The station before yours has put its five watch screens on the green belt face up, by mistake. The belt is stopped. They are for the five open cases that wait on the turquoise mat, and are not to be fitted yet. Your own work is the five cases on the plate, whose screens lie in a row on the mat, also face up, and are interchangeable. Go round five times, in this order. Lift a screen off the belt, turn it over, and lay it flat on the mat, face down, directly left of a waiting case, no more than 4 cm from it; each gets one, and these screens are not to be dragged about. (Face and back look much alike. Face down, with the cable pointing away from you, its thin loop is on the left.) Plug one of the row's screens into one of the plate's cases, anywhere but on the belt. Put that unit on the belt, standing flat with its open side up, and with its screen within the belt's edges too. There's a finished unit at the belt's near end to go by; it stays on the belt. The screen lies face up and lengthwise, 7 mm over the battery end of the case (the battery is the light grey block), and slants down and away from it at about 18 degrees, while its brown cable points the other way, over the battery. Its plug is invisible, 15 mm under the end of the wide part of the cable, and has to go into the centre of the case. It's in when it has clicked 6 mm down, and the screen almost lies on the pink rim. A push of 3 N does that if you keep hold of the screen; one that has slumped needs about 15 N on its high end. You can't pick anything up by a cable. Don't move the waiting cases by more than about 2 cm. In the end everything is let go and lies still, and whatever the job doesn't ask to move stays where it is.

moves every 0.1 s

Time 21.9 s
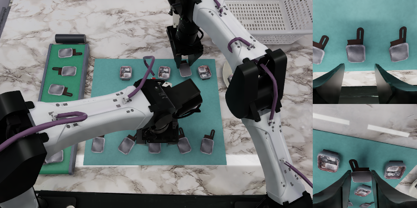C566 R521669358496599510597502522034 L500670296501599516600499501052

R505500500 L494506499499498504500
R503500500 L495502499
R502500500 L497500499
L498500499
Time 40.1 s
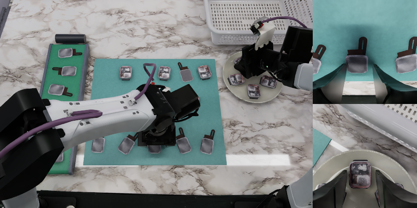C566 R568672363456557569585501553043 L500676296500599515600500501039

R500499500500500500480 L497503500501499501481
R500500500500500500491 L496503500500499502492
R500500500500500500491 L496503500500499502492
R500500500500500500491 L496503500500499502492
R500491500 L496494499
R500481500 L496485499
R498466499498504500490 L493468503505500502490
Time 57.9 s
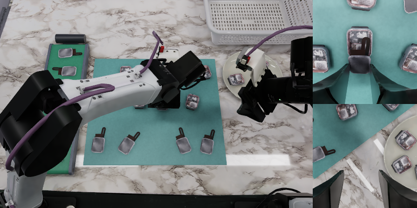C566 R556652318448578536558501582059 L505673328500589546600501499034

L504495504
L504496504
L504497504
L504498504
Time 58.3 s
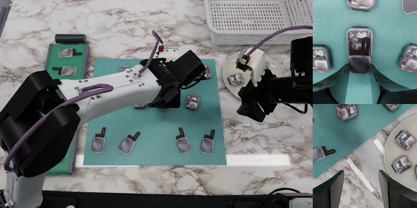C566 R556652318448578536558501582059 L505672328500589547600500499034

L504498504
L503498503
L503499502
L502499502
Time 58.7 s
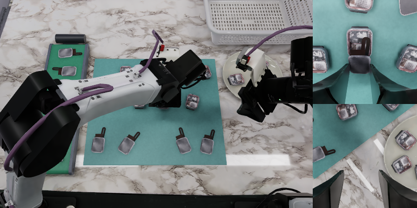C566 R556652318448578536558501582059 L506672329501588547600499499034

L501499501
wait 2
L500503500499500501490
L499507500
L499506500499500501522
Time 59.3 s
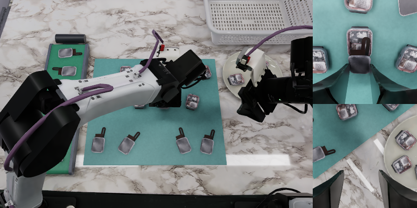C566 R556652318448578536558501582059 L506672329502588547600499499035

L499506500499500501522
L499507499499500502519
L499507499
L499507499
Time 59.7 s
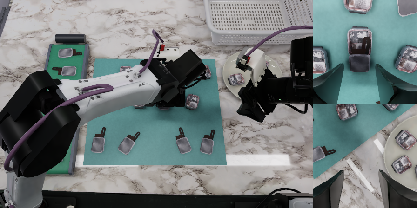C566 R556652318448578536558501582059 L506672329502588548600499499055

L499506499
L499506499
L499507508493500502500
L500507516489500502500
L501506515488501501500
L495505512487502502500
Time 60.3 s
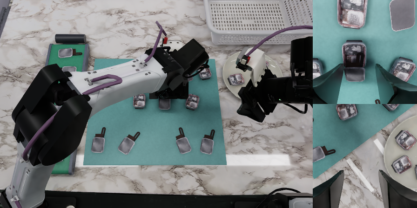C566 R556652318448578536558501582059 L508673335501590543600498500055

L493505504486503503500
L497504502486504502500
L497505501487503502500
L494506498488503502500
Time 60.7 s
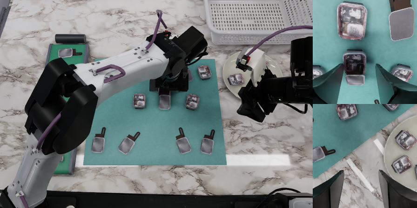C566 R556652318448578536558501582059 L508673339501594535600499500055

L494507498489503502500
L495507499490503502500
L496507500490503502500
L496506499491502502500
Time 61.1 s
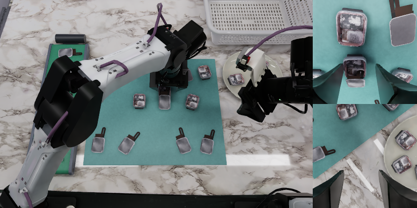C566 R556652318448578536558501582059 L509674341501595530600499499055

L495505496492502502500
L494504494494502502500
L495503493495502501500
L496503495496502501500
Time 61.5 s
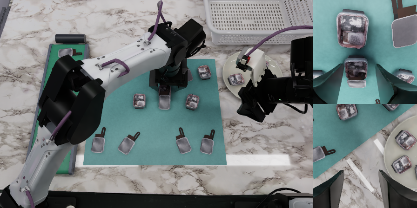C566 R556652318448578536558501582059 L508675341500596527600500498055

L497503495496502500500
L497502496497501501500
L498502498
L498502499
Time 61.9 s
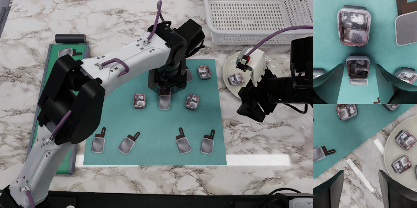C566 R556652318448578536558501582059 L507675340500597524600501497055

hold
hold
hold
hold
L501499501500500499473
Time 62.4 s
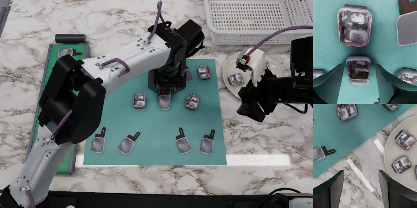C566 R556652318448578536558501582059 L507675339499597524600501497052

L501499501500500499473
L501499501500500499480
L501499501501500500491
L501499500501500500491
L501499500501500500491
L501490500
L501481501
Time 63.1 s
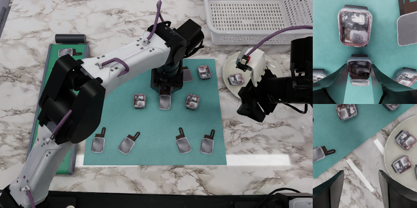C566 R556652318448578536558501582059 L507675340500597523600501497038

L501469500499508501490
L500461499498516502490
L491458492496523503490
L481460484493527505490
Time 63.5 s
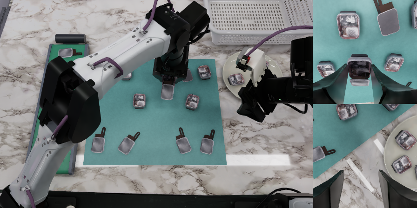C566 R556652318448578536558501582059 L509663342505597525599500484038

L466473474492527507490
L459473472494527505490
L464475475497522502490
L466476477499522499490
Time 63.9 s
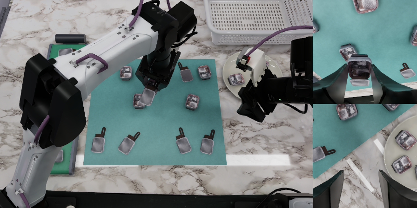C566 R556652318448578536558501582059 L497659334501599516592505462038

L469483480501523497490
L472492481500520498490
L469494481500521498490
L470493483501523496490
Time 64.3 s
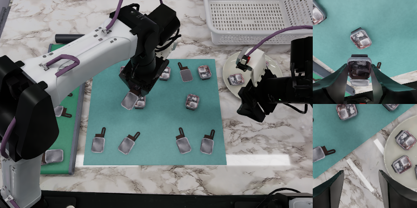C566 R556652318448578536558501582059 L487657329504599513584504446038

L473494483501520496490
L470493481501522496490
L470493481501523496490
L473496481500521497490
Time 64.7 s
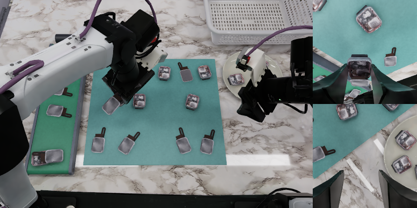C566 R556652318448578536558501582059 L477656323507599511572503431038

L470496479500522497490
L469497478501523496490
L472499478500520496490
L469497477500522496490
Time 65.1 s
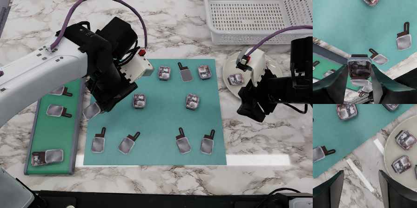C566 R556652318448578536558501582059 L467656318510599509558501419038

L470498478501523496490
L472501478500521497490
L470501475499522497490
L469501475499524496490
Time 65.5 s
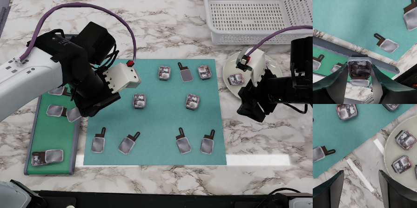C566 R556652318448578536558501582059 L457655314513599508543501410038

L472503475498521497490
L469503472499523496490
L469503470498524496490
L472505471497522497490
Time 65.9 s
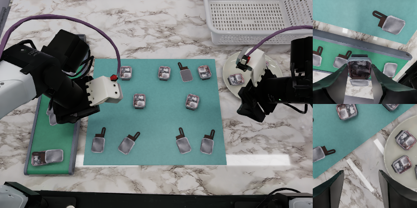C566 R556652318448578536558501582059 L446655309516598506526502403038

L471511470497523497490
L475517471497524496490
L476520471497522496490
L486522478498517496490
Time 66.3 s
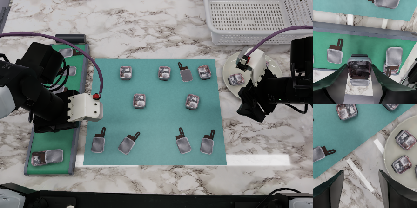C566 R556652318448578536558501582059 L437658303518598503509501400038

L496522484498512496490
L501524487498508497490
L502522490498505497490
L502518492498503497490
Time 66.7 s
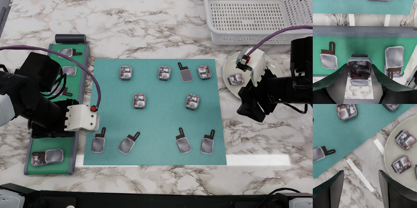C566 R556652318448578536558501582059 L435663301518598501501501400038

L502516493498501497490
L503516492498501497490
L503518491497501497490
L503518490496501497490
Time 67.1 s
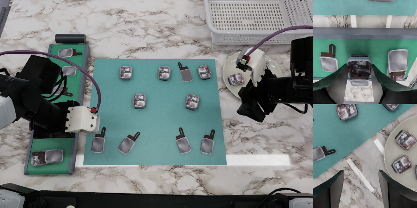C566 R556652318448578536558501582059 L435665302519598502500502400038

L503518490496500497490
L503515490496500497490
L503512490496500497490
L503510490496500497490
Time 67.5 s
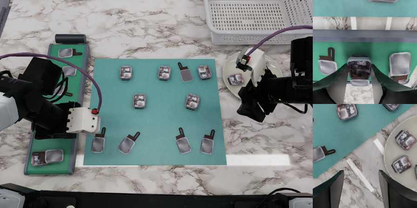C566 R556652318448578536558501582059 L435667302519598502500502400038

L503509489496500497490
L503509489496500497490
L503509488496500497490
L503507489496500498490
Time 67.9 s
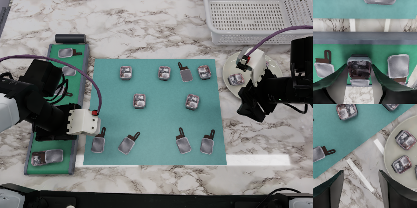C566 R556652318448578536558501582059 L435668300520598500500500400038

L502504493
L502501498
hold
hold
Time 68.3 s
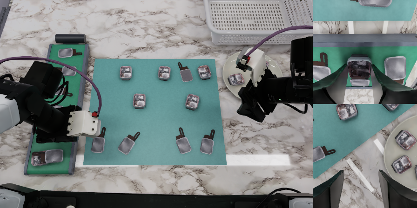C566 R556652318448578536558501582059 L436669300521598499500499400038

hold
hold
L500500499500500500514
L500500499500500500511
L499500499500500500509
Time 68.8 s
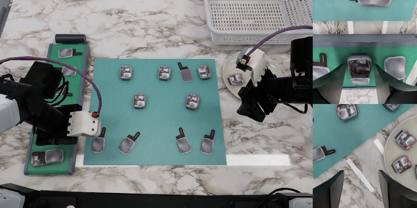C566 R556652318448578536558501582059 L436669299521598499500499400049

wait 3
L500495500
L500491500
L500483501
L500476502
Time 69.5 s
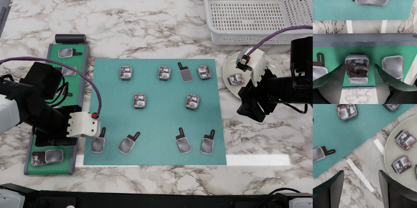C566 R556652318448578536558501582059 L435669298521598498500497400049

L498465509502503504500
L496458516503505508500
L488468527503507511500
L480483534501508514500
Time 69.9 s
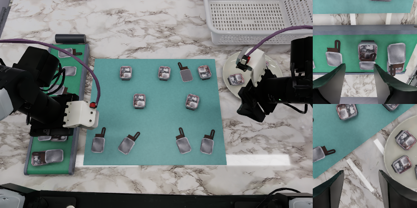C566 R556652318448578536558501582059 L435659304518598500498501400049

L475497535499508514500
L474504535500508514500
L476504533502507513500
L480504531504507511500
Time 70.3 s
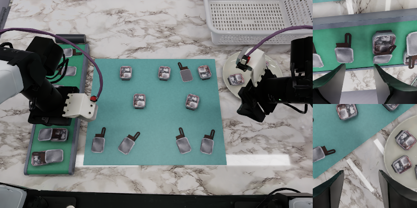C566 R556652318448578536558501582059 L430663311507600495491495400049

L484503530505506510500
L486500527505505508500
L489500523505504507500
L491500519505502505500
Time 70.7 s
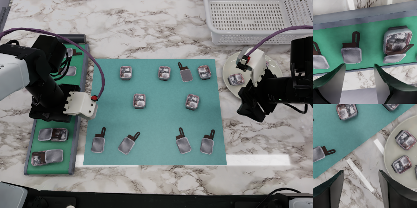C566 R556652318448578536558501582059 L428666314502600495487495401049

L492502516505501504500
L493503514504501504500
L493505511503501504500
L493507508502501504500
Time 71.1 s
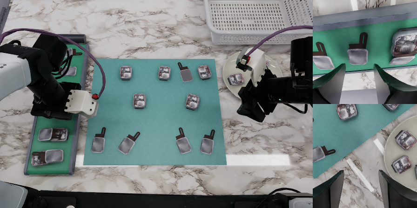C566 R556652318448578536558501582059 L428667317502600498487498401049

L493506506502501503500
L493504504501501503500
L493502503501501504500
L493501503501500504500
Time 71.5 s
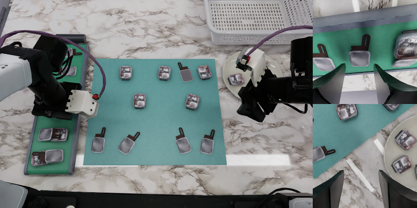C566 R556652318448578536558501582059 L428668318502600499487499401049

L493501502500500504500
L493501502500500504500
L494501501500500503500
L495500501
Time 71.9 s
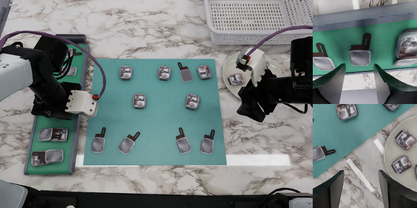C566 R556652318448578536558501582059 L427668318500600499487499401049

L497499501
hold
hold
hold
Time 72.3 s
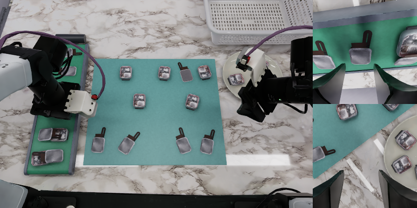C566 R556652318448578536558501582059 L426668318499600499487499401049

hold
L500503500
L500505500
L500508500
L501510500
L501509500
